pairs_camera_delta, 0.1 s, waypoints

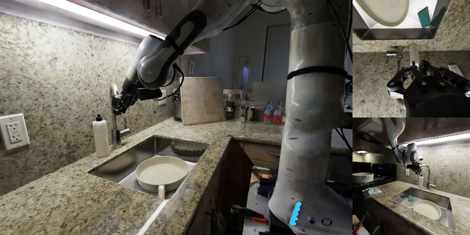R -247 -26 746, -52 72 45, -45 21 -87, 42. Camera 384, -1 -97 -23

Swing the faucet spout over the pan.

position x=+27 y=-10 z=+22 rotation rx=+0.5 ry=-0.3 rz=+0.3 grip=+1
